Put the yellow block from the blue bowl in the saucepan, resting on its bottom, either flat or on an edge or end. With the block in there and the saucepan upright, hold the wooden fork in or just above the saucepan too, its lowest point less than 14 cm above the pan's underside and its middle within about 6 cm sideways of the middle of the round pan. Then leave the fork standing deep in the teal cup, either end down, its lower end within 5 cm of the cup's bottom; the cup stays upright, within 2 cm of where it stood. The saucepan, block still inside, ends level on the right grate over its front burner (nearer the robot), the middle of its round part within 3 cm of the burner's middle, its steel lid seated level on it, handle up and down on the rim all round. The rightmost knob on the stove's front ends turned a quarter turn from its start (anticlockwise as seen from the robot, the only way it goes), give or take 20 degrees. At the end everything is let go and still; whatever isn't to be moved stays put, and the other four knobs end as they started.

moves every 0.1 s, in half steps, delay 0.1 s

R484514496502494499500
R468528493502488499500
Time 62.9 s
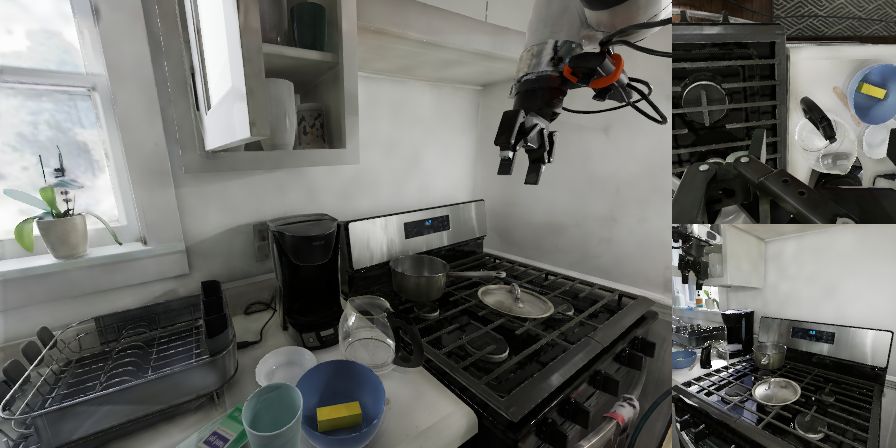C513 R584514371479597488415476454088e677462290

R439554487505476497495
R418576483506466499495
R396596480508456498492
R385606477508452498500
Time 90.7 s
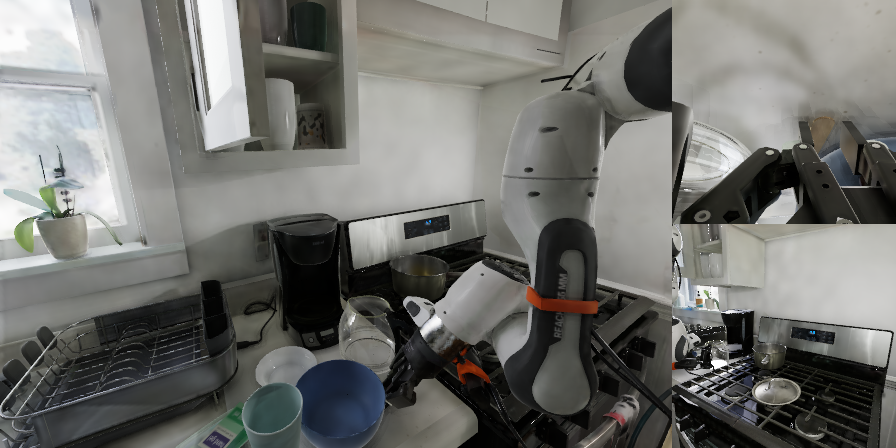C513 R521619363446583514474500403028e599477340

R496500505
R498500504
R498500504
R497500502
hold
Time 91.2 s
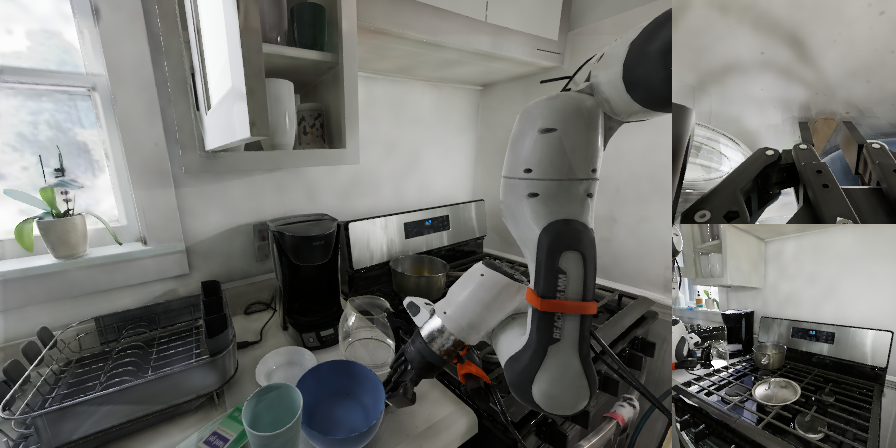C513 R521618363446583515474500404028e599478340

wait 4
R500502500
R498502501
R497504502
R497506502
R498506501
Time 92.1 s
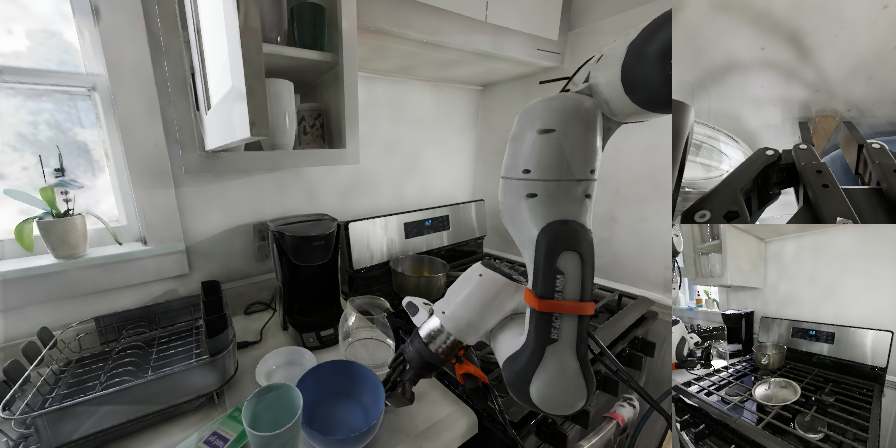C513 R520619363445582515474500404028e599478340

R500506500
R502506499
R502506499
R502506499
R502506499
R502506499
R502504499
R502504499
R502504499499500498472
R502504499499500498472
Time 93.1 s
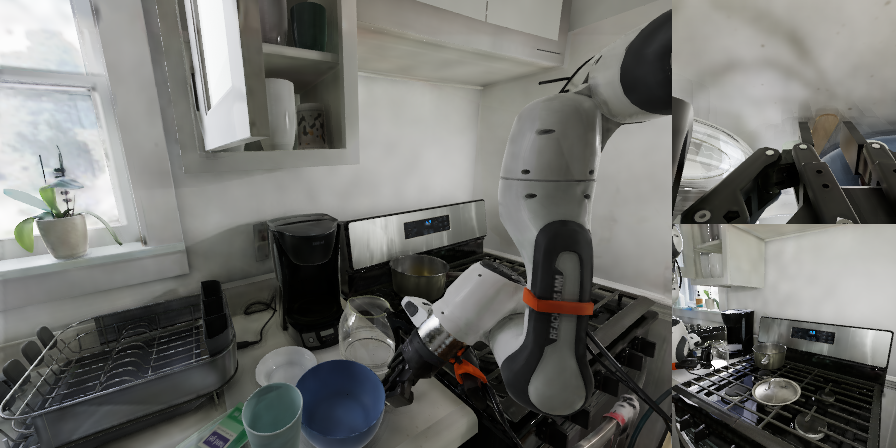C513 R520618363445582515474500404025e598478341

R502506499499500498474
R502506496499500498484
R502506496499500498485
R502506496499500498485
R502506496499500498485
R502506496
R502506496
R502506496
R502506496
R502506496
R502506496
R502506496
R502506496
R502506496
R502506496
R502506496
R502506496
R509500492499506498490
R516496488498514497490
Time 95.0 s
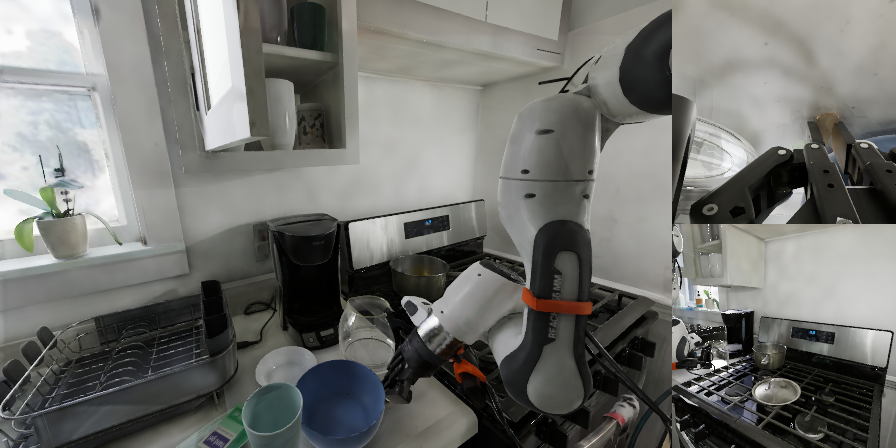C513 R520618364445582515473500404015e598478340

R526490485495522496490
R535484480495528496490
R544476477493526492490
R551470473491524489490
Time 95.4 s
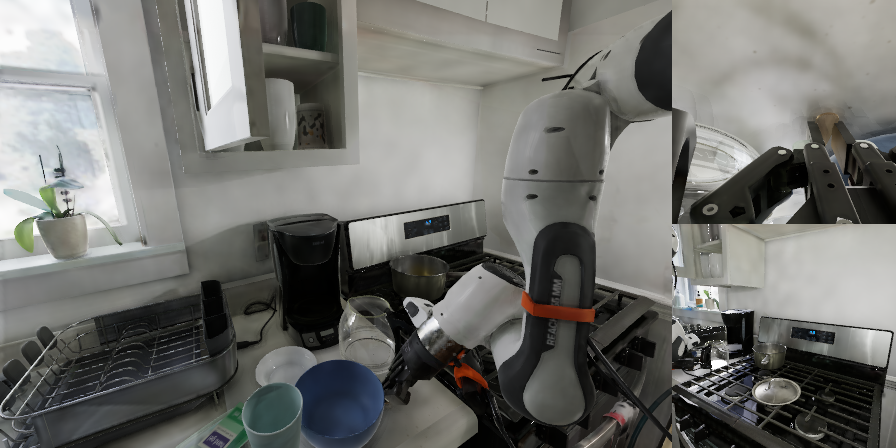C513 R521618363448583520463500407015e599477336

R561456474483518482490
R569442476475514477490
R578424475470514471490
R583408472468512468490
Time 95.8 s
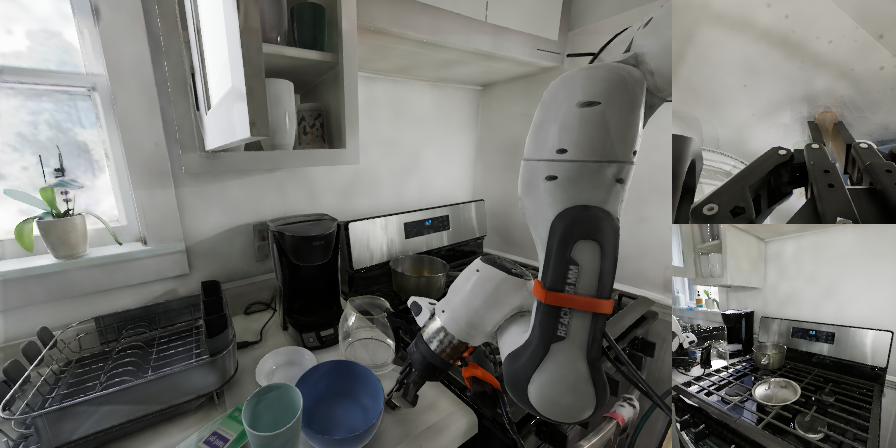C513 R528617360459590516457496410014e606470333

R591394461465514465490
R595384452466518462490
R590386452471518466490
R584394453475518468490
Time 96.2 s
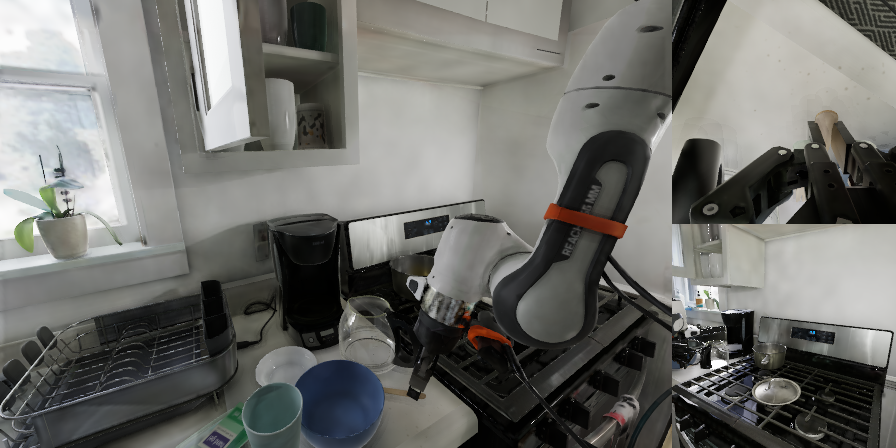C513 R539606355480598501450491414014e624460332

R567414461481518476490
R554432469486516480490
R533454481491512489490
R519468489495510496490
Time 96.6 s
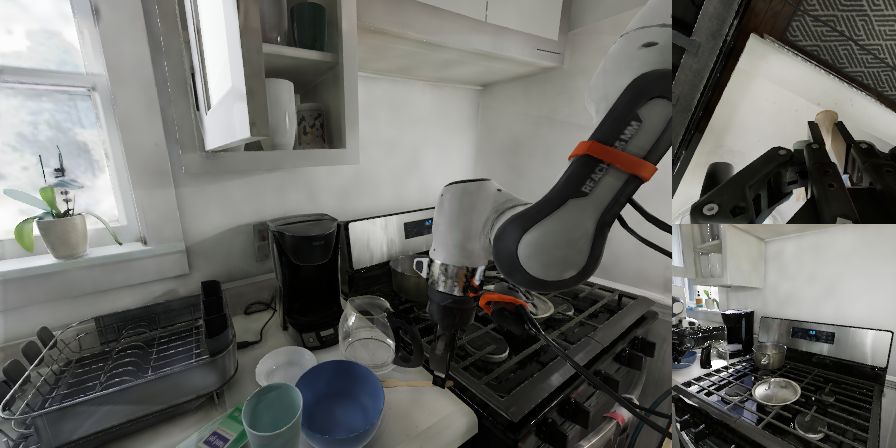C513 R547597350492599493445490417014e635455328

R509478495497508499490
R505480497500508500490
R505480497500508500490
R503480498501508502490
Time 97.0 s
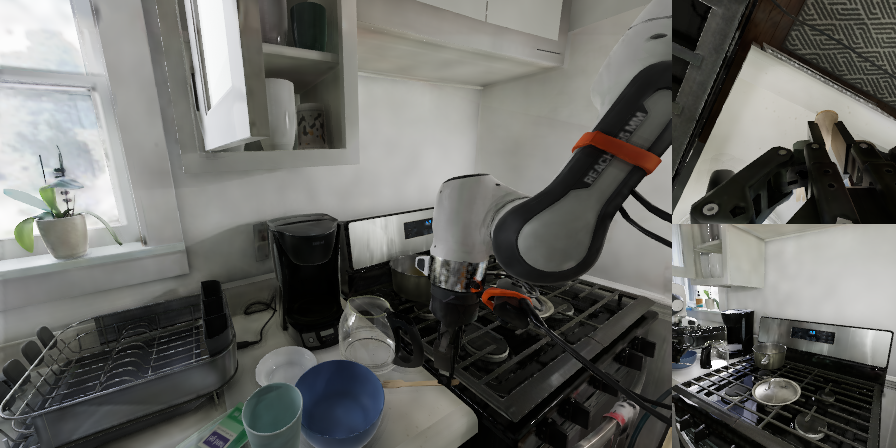C513 R548596349493599492444490418014e637455328

R502482499501506502490
R504486500
R506492499
R507498500
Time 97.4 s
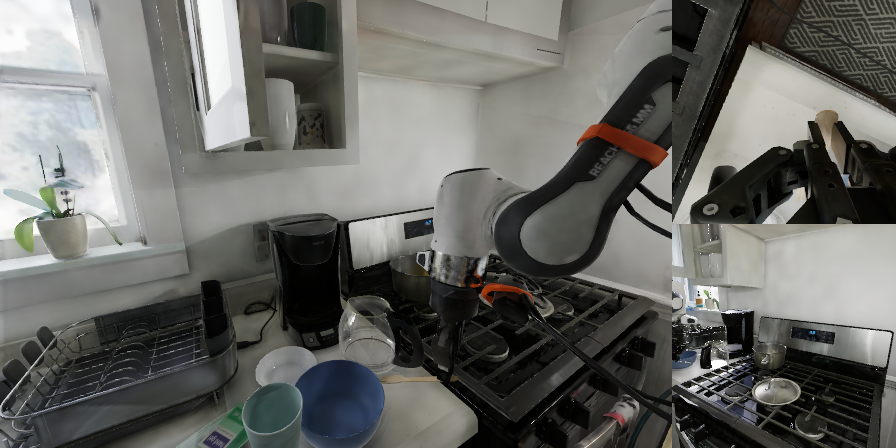C513 R547593349492599492442489419014e639454327

R506502499
R504504500
hold
hold
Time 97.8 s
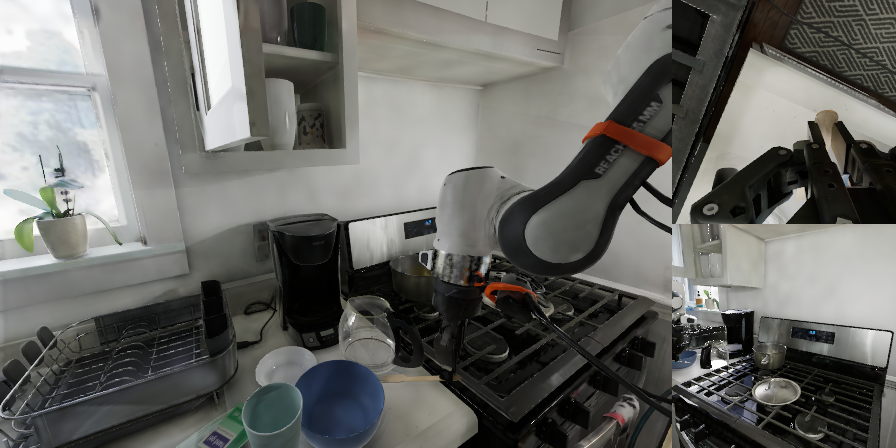C513 R548594349493599492442489419014e639454326

hold
R497502502
R497502502
R497502502
R497502502
R497502502
R497502502
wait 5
R503480498497506495490
R510458497495512491490
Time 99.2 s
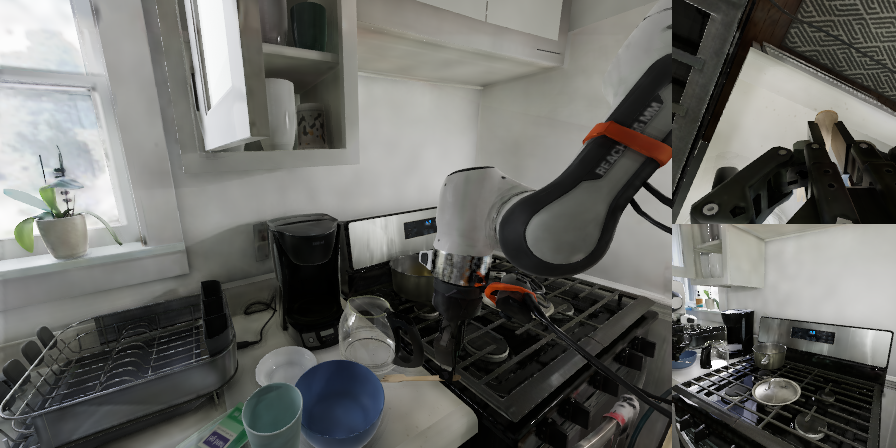C513 R548594349492599493442489419014e640454326

R515416494491520484490
R518376494491524480490
R515340498491526480490
R513318502492528479490
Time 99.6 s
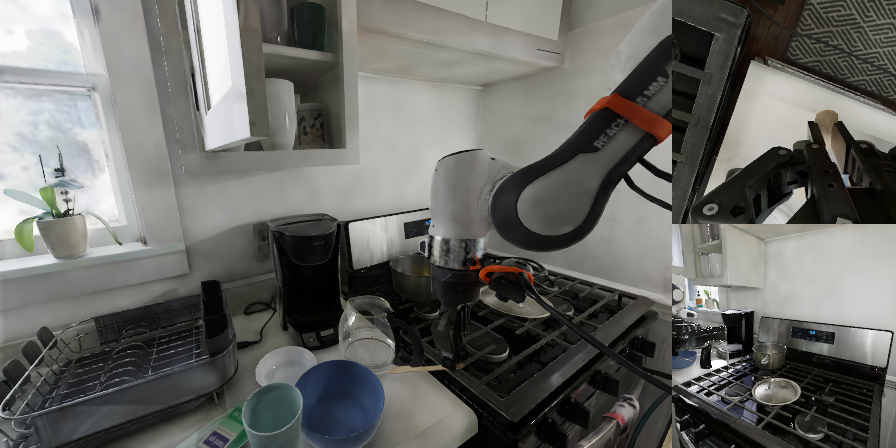C513 R549582349500599489433491426014e645453324

R517330537493534481490
R521350571494540482490
R527402614495546487490
R530446642494548490490
